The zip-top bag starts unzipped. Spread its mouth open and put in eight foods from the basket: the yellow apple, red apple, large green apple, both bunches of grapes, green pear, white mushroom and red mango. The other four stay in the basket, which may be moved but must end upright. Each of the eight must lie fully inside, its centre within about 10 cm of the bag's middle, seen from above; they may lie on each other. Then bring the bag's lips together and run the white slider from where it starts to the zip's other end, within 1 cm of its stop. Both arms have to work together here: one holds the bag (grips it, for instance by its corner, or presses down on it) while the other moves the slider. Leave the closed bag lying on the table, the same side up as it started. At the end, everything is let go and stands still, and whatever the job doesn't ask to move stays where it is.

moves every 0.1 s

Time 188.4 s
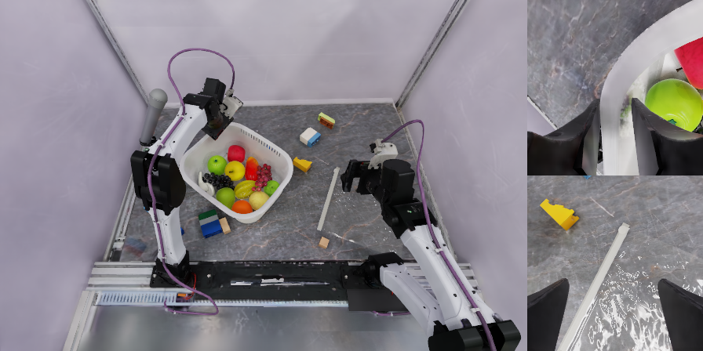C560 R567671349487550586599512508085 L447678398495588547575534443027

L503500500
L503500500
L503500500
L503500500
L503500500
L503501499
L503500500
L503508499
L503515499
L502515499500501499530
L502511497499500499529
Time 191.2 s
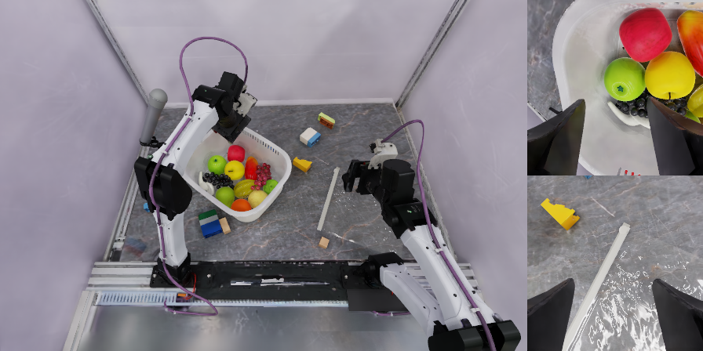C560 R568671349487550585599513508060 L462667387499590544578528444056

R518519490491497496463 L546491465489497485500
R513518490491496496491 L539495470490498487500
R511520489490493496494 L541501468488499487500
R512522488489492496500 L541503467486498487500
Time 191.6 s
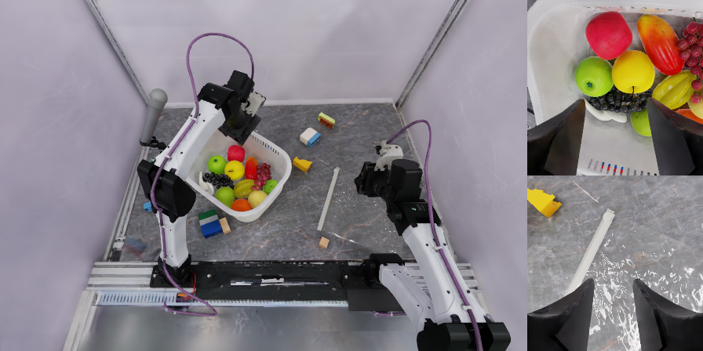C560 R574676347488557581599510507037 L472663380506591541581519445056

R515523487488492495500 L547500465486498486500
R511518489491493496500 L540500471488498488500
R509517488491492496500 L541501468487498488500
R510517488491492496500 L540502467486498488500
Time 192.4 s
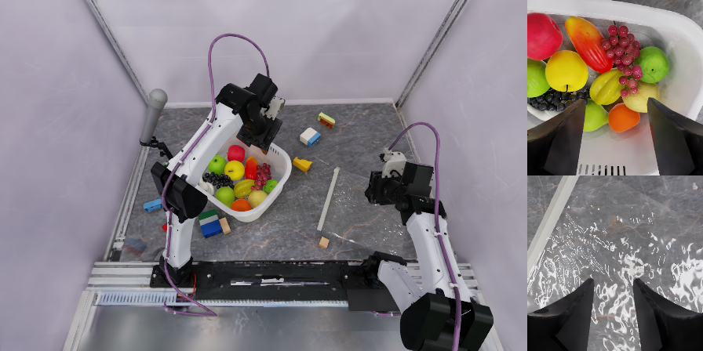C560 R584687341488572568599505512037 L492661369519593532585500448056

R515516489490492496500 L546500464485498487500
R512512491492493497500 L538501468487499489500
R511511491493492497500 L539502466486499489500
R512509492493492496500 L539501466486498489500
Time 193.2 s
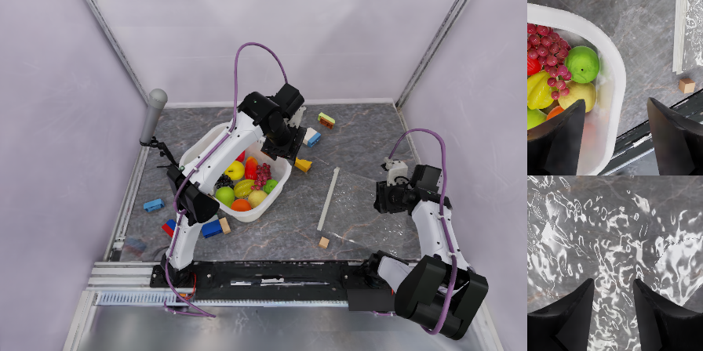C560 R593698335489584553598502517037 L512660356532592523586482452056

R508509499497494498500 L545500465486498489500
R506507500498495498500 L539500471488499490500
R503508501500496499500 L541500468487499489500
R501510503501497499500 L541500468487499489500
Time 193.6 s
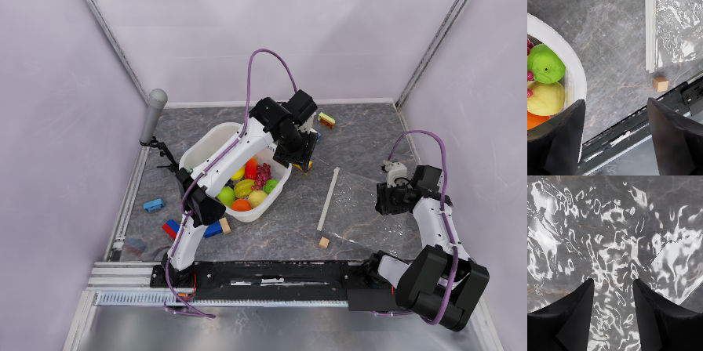C560 R595701334489586550598502520037 L522661349537591518585474455056

R500516502 L547499467487498487500
R499515501 L541499472489499489500
R500513502 L543503471488500488500
R501511503502498499500 L543505471488499487500
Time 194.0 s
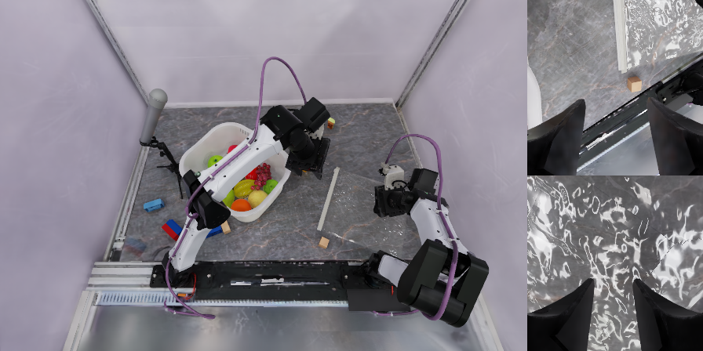C560 R595705334488586549598502520037 L530661343542589515584467458056

R501511503 L543507472488499487500
R500512502 L541520470487500489528
R500510502 L538523470488500488528
R500508503 L532521475490500489520
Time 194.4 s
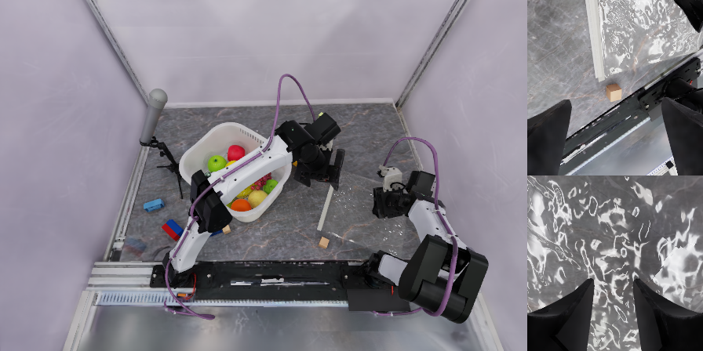C560 R595709334488586550598502520037 L541672337546588509584460464083

R500508502 L526520480492500488500
R500508501 L526513484494500485500
R499510500 L523517485494501485500
R498510498 L520507486495502487500
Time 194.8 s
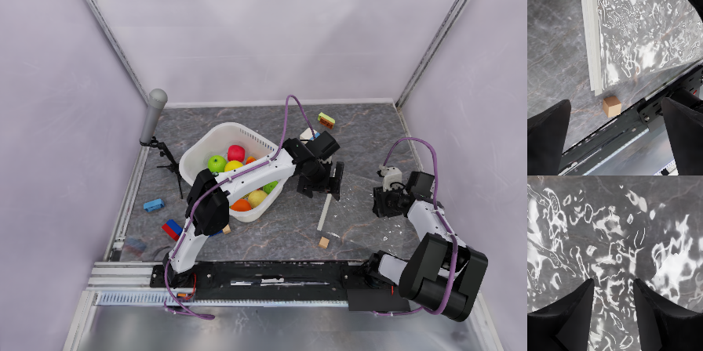C560 R596709336489585552598500520037 L544684335549587507584456468083

R497510496 L520507487495502487500
R497510494497499501500 L518507487496503488500
R497510492497499501500 L515512485495503489500
R497510492496499501500 L513511484494503491500
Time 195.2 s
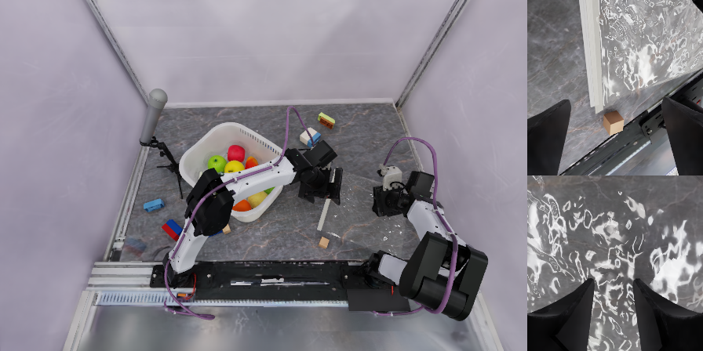C560 R596709337489584554598499521037 L546692335553585507582452469083

R497510491496499501500 L513501486495503491500
R497510490496499501500 L512497487495504491500
R497510490495499501500 L508500487495504493500
R496510490495499501500 L505503486495504494500
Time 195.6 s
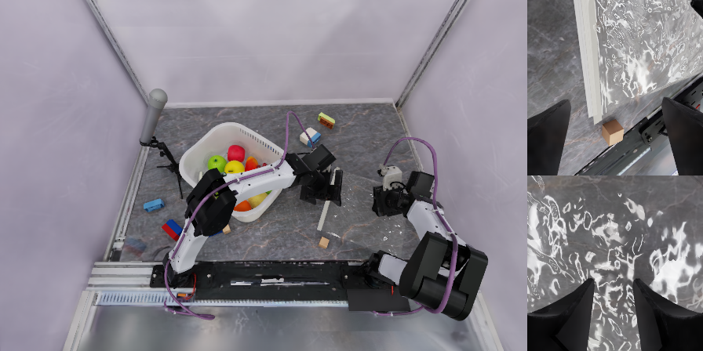C560 R596709337489583554598499521037 L548695335556583508580449469083

R496510490495499501500 L504503486494504495500
R497510490495499501500 L504502487494504495500
R497510490495499501500 L505500488495504495500
R497510490495499501500 L503502488494504496500
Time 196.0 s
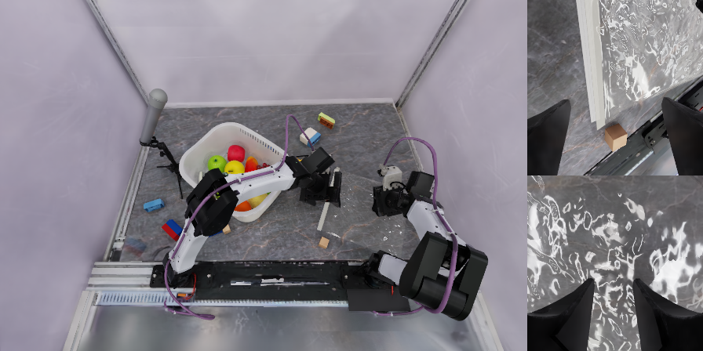C560 R596709337489583554598499521037 L548697335557582508580448468083

R497510490495499501500 L502503487494504496500
R497510490495499501500 L502501487494504497500
R497510490495499501500 L502500487494504497500
R497510490495499501500 L503498487494504497500
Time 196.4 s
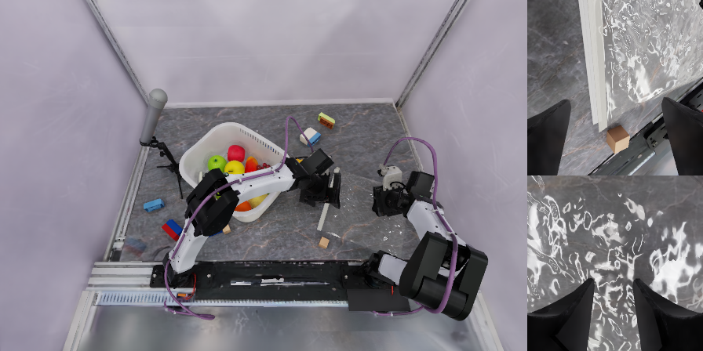C560 R596709337489583554598499521037 L548698335557582508579448468083

R497510490495499501500 L503497488494504497500
R497510490495499501500 L503498487494504497500
R497510490495499501500 L502498488494504497500
R497509490495499501500 L502498489495503497500
R497510490495499501500 L501499491496502498500
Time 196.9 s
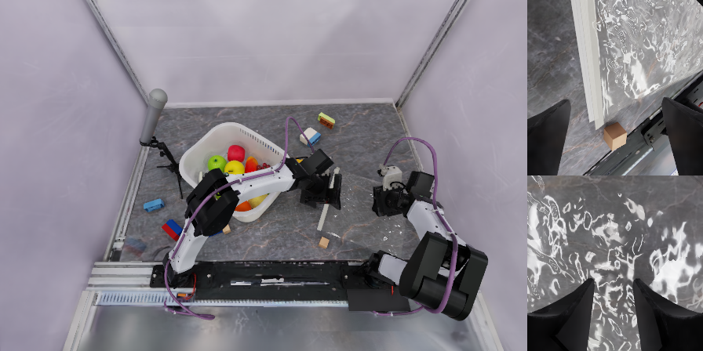C560 R596709337489583554598499521037 L549698333558581504578446468083

R497510490495499501500 L501499493497501499500
R497510490495499501500 L501497496
R497510490495499501500 L501497498
R497510490495499501500 L501497499
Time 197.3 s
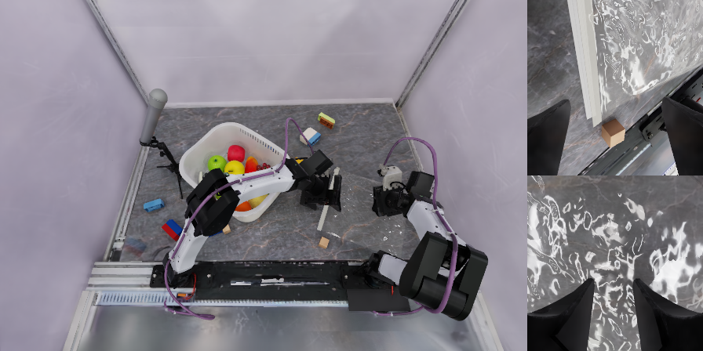C560 R596709337489583554598499521037 L549698332559581502577444469083

R497510490495499501500 L500498500
R497510490495499501500 L500498500
R497510490495499501500 L500498500
R497510490495499501500 L500498500
R497510490495499501500 L500498500
R497510490495499501500 L500498501
R497510490495499501500 L500498501
R497510490495499501500 L500498502
R497510490495499501500 L500498502
R497510490495499501500 L502504499
R497510490495499501500 L504508496
R497510490495499501500 L505511495
R497509490495499501500 L504514496
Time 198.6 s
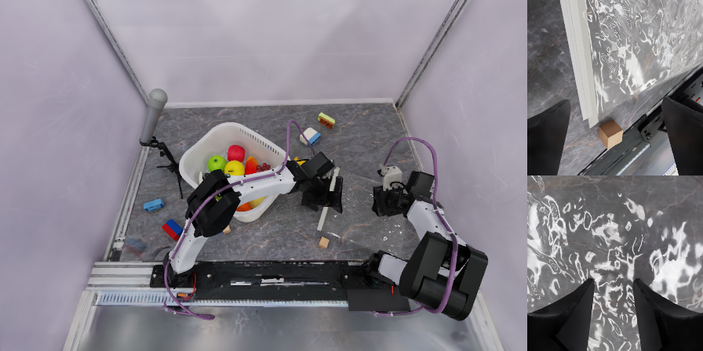C560 R596709337489583554598499521037 L550699330559581502577444469083

R497510490495499501500 L503516498
R497510490495499501500 L502515501
R497510490495499501500 L501516502
R497510490495499501500 L500519501
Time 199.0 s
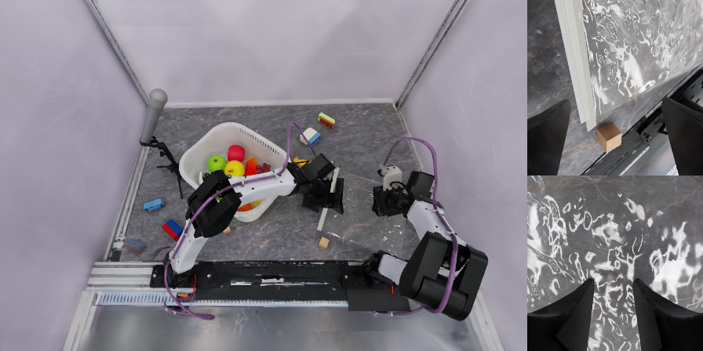C560 R596709337489583554598499521037 L551699330560580502576444468083

R497510490495499501500 L499519501
R497510490495499501500 L499521500
R497510490495499501500 L499522501
R497510490495499501500 L499522501
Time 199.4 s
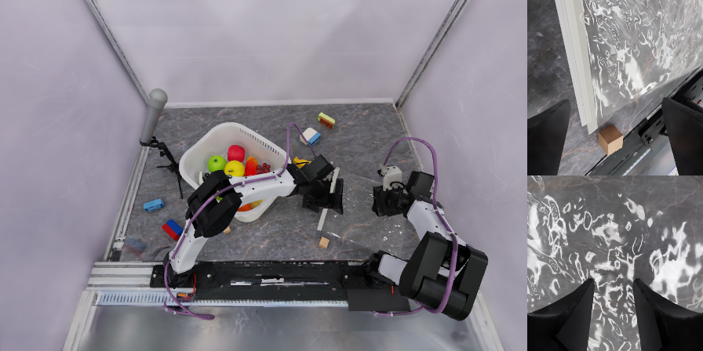C560 R596709337489583554598499521037 L551700330561579503576443468083

R497510490495499501500 L499521500
R497510490495499501500 L499520500500499503500
R497510490495499501500 L499520500500499503500
R497510490495499501500 L498520500499499503500
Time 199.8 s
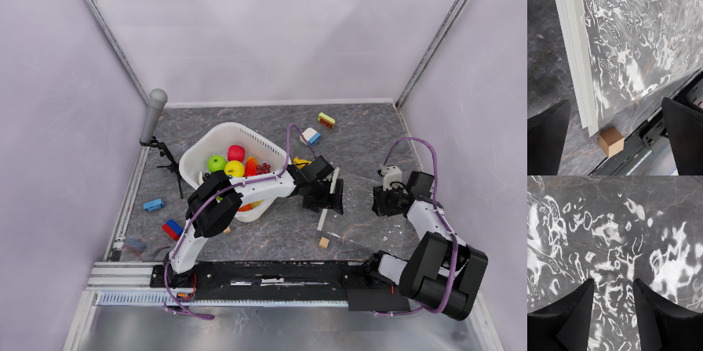C560 R596709337489583554598499521037 L551701330561579504576443468083

R497510490495499501500 L498519500499499503500
R497509490495499501500 L498518500499500503500
R497510490495499501500 L498516500499500503500
R497510490495499501500 L498511500
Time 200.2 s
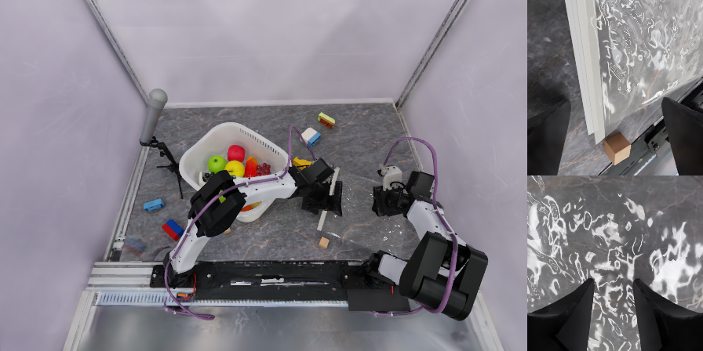C560 R596709337489583554598499521037 L551705330559580503577444469083

R497510490495499501500 L499504500
R497510490495499501500 L499503500
R497510490495499501500 L499503500
R497510490495499501500 L499503500
R497510490495499501500 L499503500
R497510490495499501500 L499503500
R497510490495499501500 L499503500
R497510490495499501500 L499503500
R497510490495499501500 L499503500
R497510490495499501500 L499502500
R497510490495499501500 L499502500
R497510490495499501500 L499495501
R497510490495499501500 L499488502
R497510490495499501500 L500488501
R497510490495499501500 L501489500
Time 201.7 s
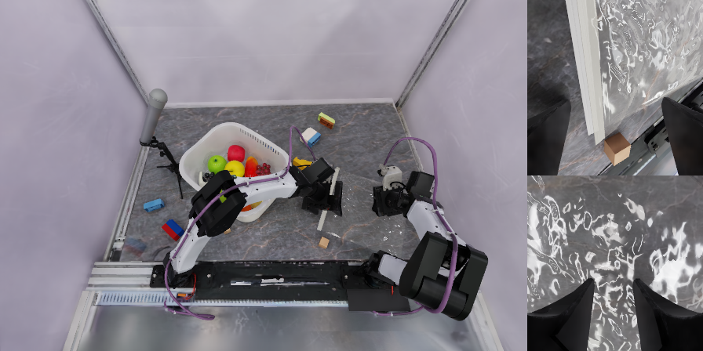C560 R596709337489583554598499521037 L551705330559581503577445469083

R497510490495499501500 L505489498
R497510490495499501500 L508489498
R497510490495499501500 L511489497
R497510490495499501500 L512489495
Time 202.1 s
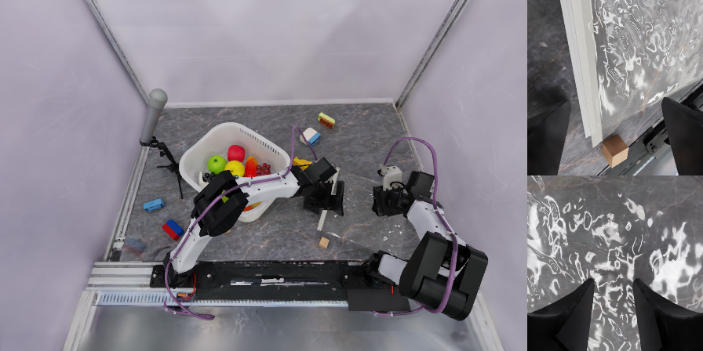C560 R596709337489583554598499521037 L552705330558581503578445469083

R497510490495499501500 L512489494
R497510490495499501500 L511489493
R497510490495499501500 L510490494
R497510490495499501500 L508490495
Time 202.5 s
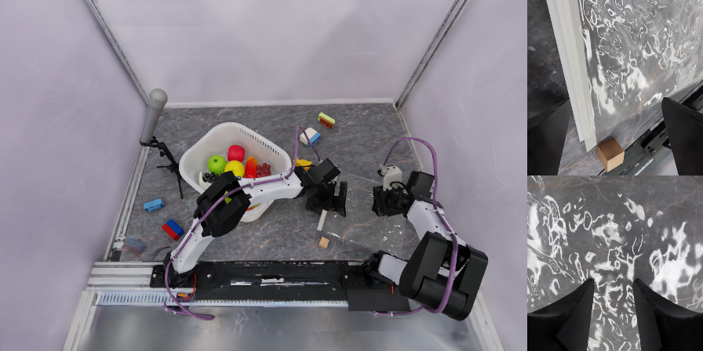C560 R596709337489583554598499521037 L554705329557582503578446468083

R497510490495499501500 L508489495
R497510490495499501500 L508489495
R497510490495499501500 L508489495
R497510490495499501500 L508489495
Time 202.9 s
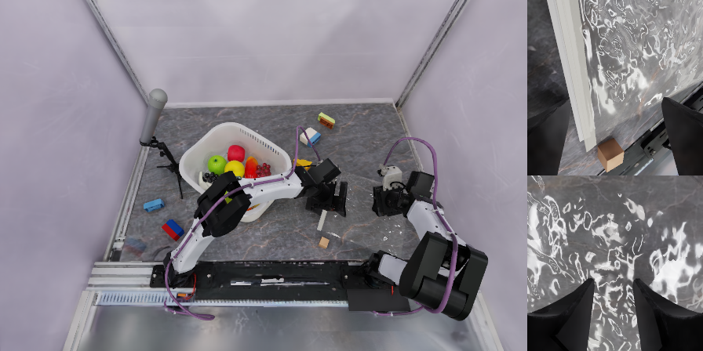C560 R596709337489583554598499521037 L554705329557582504579447468083

R497510490495499501500 L508489495
R497510490495499501500 L507489495
R497510490495499501500 L507489495499500497500
R497510490495499501500 L507489495499501497500
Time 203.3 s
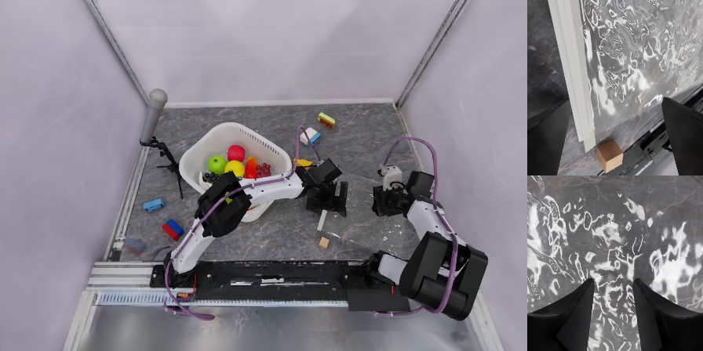C560 R596709337489583554598499521037 L554705330556583505580448469083

R497510490495499501500 L507489495499501496500
R497510490495499501500 L506490496499501496500
R497510490495499501500 L506490496499501496500
R496510489495499501500 L506490496499501496500
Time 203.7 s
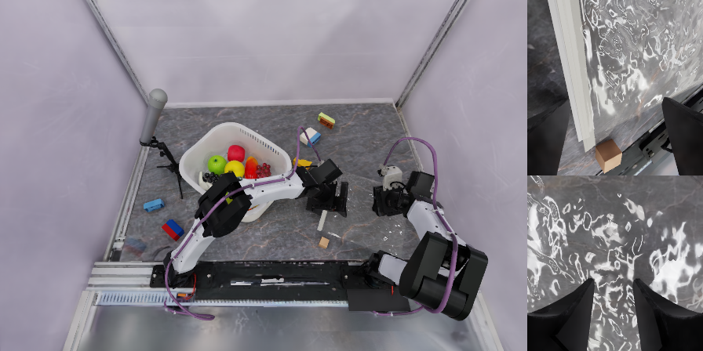C560 R596709337489583554598499521037 L554705329556583505580448470084

R496510490495499501500 L505490497499502496500
R496510489495499501500 L505490497500502496500
R496510489495499501500 L504491499500502497500
R496510489495499501500 L503492501
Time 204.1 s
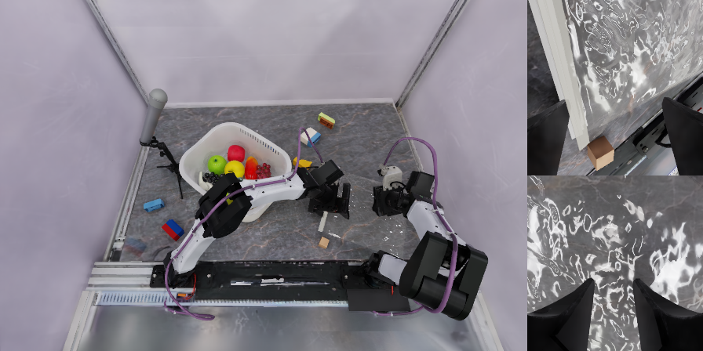C560 R596709338489583555598499521037 L557703326559581500577444469084

R496509489495499501500 L499495505
R496509489495500502500 L495498514504497501500
R496509489495500502500 L493500515504496502500
R496509489495500502500 L493500514504497502500
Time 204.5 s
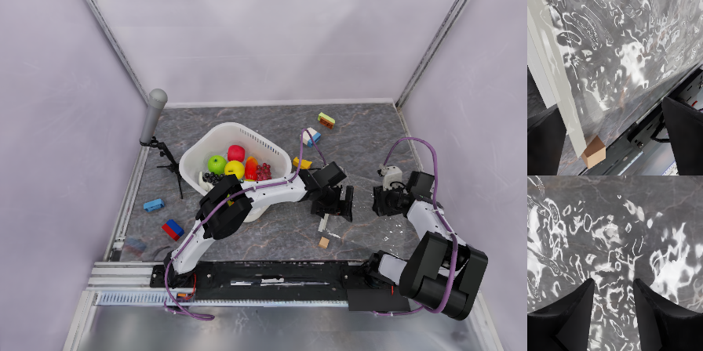C560 R596709338489583555598499521037 L558703324560580499576443468084

R496509489495500501500 L493500513503497502500
R496509489495500501500 L494500511503497502500
R496509489495500501500 L495499507
R496509489495500502500 L497499501
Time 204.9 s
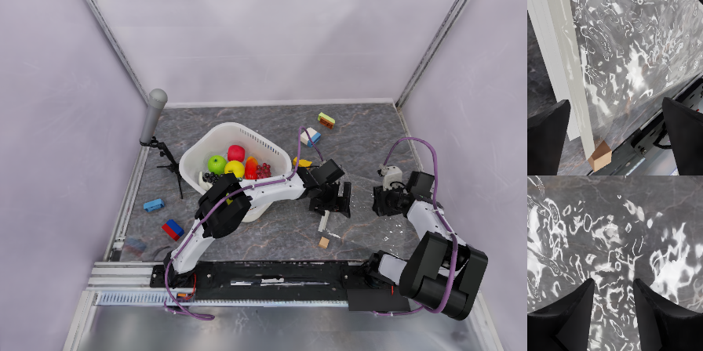C560 R596709338489583555598499521037 L557702328559581503577445469084

R496509489495500502500 L498500498
R496509489495500501500 L498502496
R496509489495500501500 L498504496
R496509489495500501500 L498504496
R496509489495500501500 L498504496
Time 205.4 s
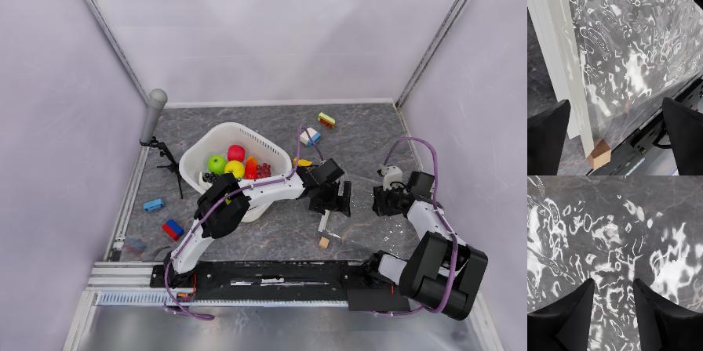C560 R596709338489583555598499521037 L556702328559581504577445469084

R496509489495500501500 L498504496
R496509489495500501500 L499503497
R496509489495500501500 L499503498
R496509489495499502500 L499503499
R496509489495500502500 L504499498
R496509489495500501500 L509495496499498500500
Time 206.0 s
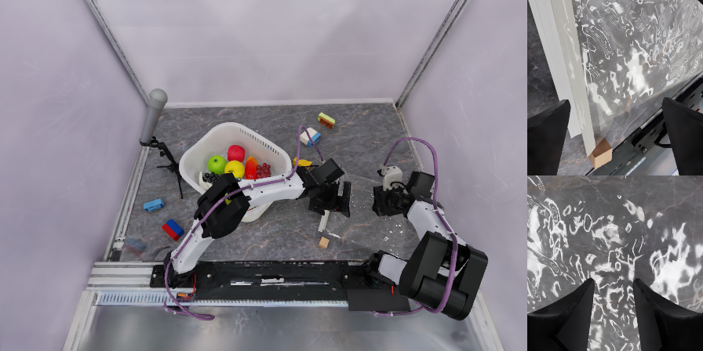C560 R596709338489583555598499521037 L556702328558581504578446469084

R496509489494500501500 L513490495
R496509489494500501500 L518486495
R496509489495500501500 L519487494
R496509489495500502500 L517492494
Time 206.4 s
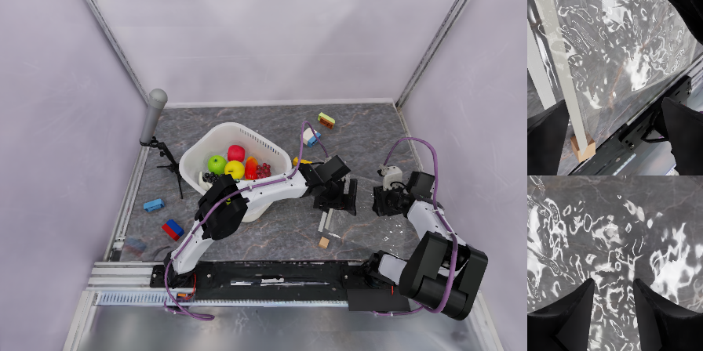C560 R596709338489583555598499521037 L560694327561579505576444467084

R495509489495500502500 L511505504497498500460
R495509489495500501500 L507516515495497500460
R496510489494500501500 L504524524494497499460
R496509489495500501500 L505524529494498497474
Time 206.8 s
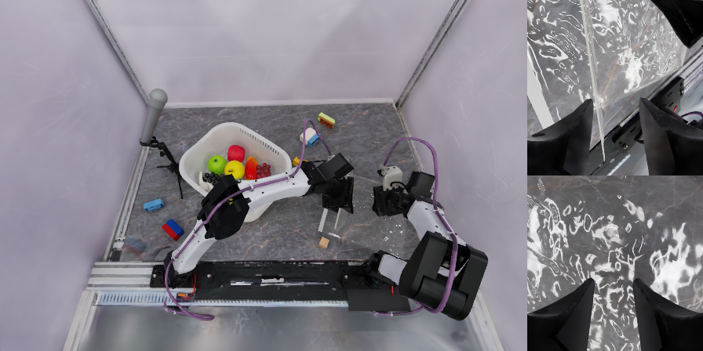C560 R596709338489583555598499521037 L562695329561579504576443468035

R496509489495500501500 L506520533494498495479
R496509489495500502500 L508514530496499493490
R496509489495500501500 L511510524497501492500
R496509489495500501500 L512508514498502494500
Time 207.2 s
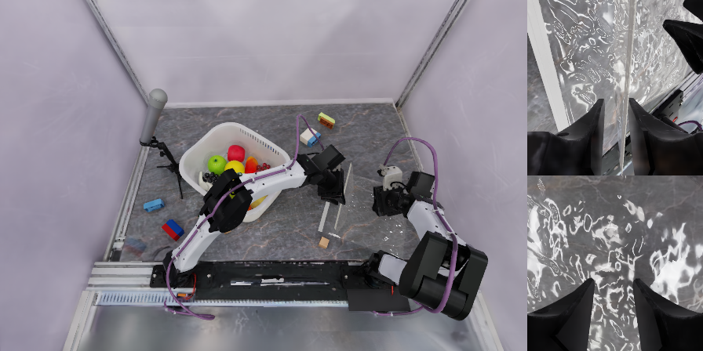C560 R596709338489583555598499521037 L560697337563578503575440473020

R496509489494500501500 L512508511498502494500
R496509489494500501500 L511509511499502495500
R496509489495500501500 L509511513498501495500
R495509489495500502500 L508512516498501496500
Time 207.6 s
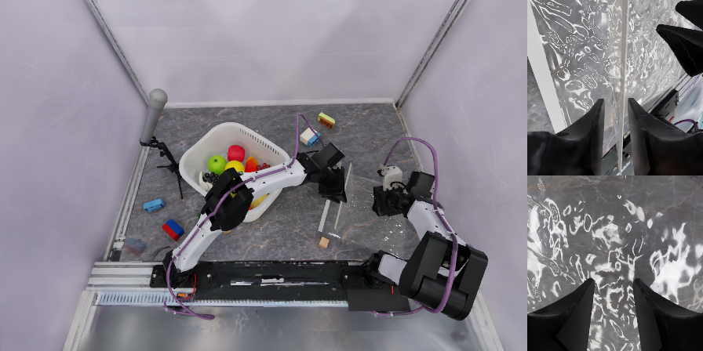C560 R596709338489583555598499521037 L562697339566575501573437473020

R495509489495500502500 L507512517498501496500
R496509489495500502500 L507511516499501496500
R496509489494500501500 L506511511499501497500
R496509489494500501500 L507511507499501497500
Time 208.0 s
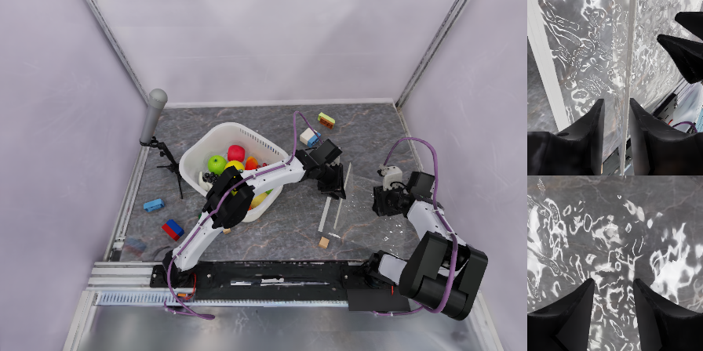C560 R596709338489583555598499521037 L562698342567574501572436473020

R496509489494500501500 L508510506499501497500
R496509489495500501500 L508510505499501497500
R495509489495500502500 L507511505
R495509489495500502500 L507511506
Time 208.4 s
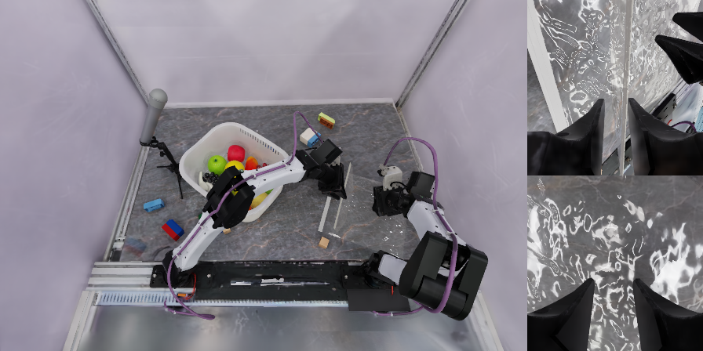C560 R596709338489583555598499521037 L563698342568574501571435473020

R496509489495500501500 L505510505
R496509489494500501500 L503506504
R496509489494500501500 L501500503
R496509489495500501500 L502496501
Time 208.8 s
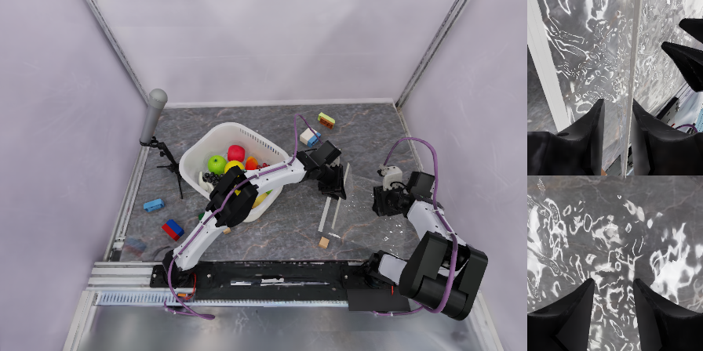C560 R596709338489583555598499521037 L563701343568573500570434474020

R496509489495500502500 L501496500
R495509489495500502500 L501498499
R495509489495500501500 L500499499
R496509489494500501500
R496509489494500501500
R496509489495500501500
R496509489495500502500
R495509489495500502500
R496509489495500501500
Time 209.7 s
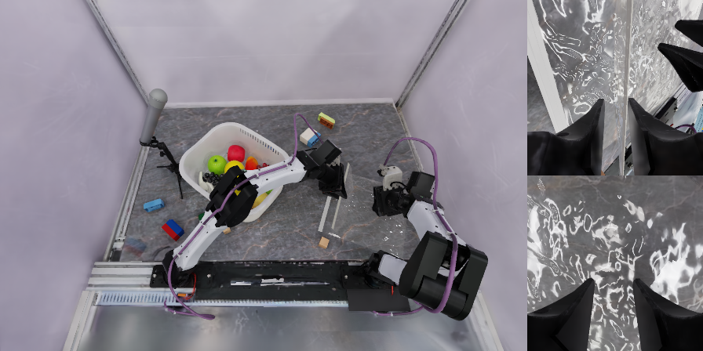C560 R596709338489583555598499521037 L564701344569572500570433473020

R496509489494500501500 L499499499500500501480
R496509489494500501500 L499500499500500501480
R496509489495500501500 L499500499500500501489
R496509489495500502500
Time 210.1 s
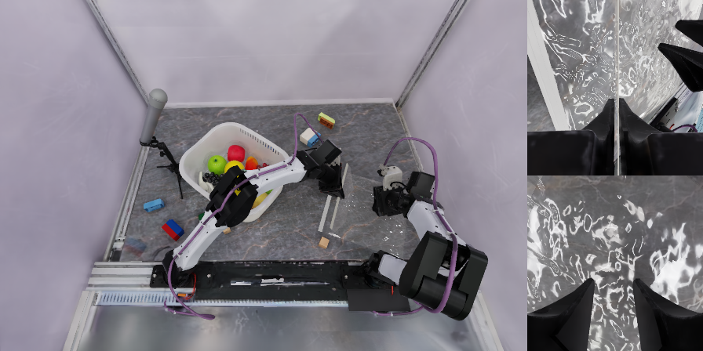C560 R596709338489583555598499521037 L564701344569572500570434473002

R495509489495500502500
R496509489495500501500
R495494488494500501500
R494479487494500501500
R493466487494500501500
R488455485498499498500
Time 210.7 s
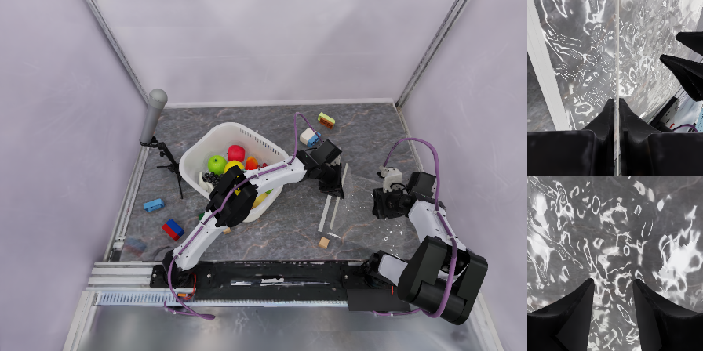C560 R595707333488586549598502521037 L564700344568573500570434473002

R485446490505498494500
R480445488508498492500
R478447485508500492500
R478449484507502492500
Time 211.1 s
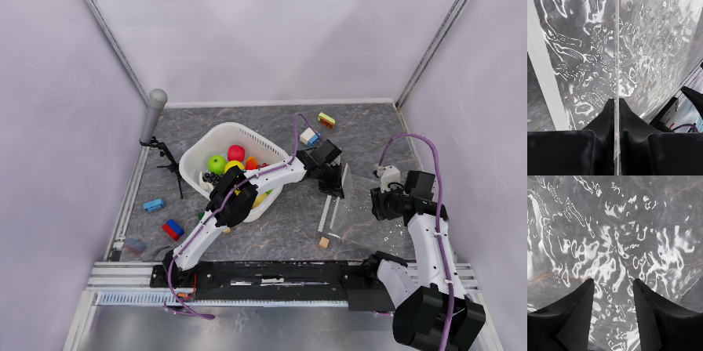C560 R588694329492584554596493527037 L564700344568573500570434473002

R479450482507503493500
R486460487505504495500
R487461486506505495500
R485460485506505494500
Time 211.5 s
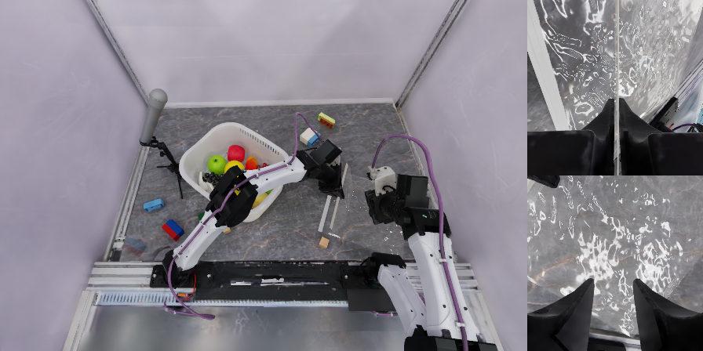C560 R582686324495582557595486529037 L564700344568573500570434473002

R480455483508504493500
R475457482512505490500
R474462481516508487500
R485472486514511490500
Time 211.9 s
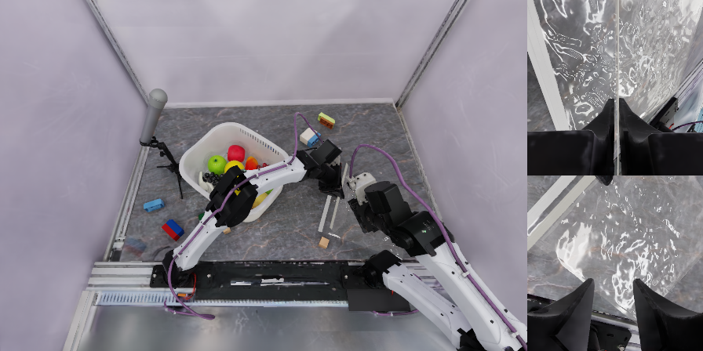C560 R568678317495580560587474542037 L564700344568573500570434473002

R489480491517516489500 L502496500501496502499
R491484497521519489500 L504491501501491504499
R487484499521514491500 L504491502501491505499
R480485500523512493500 L504487502502488506499
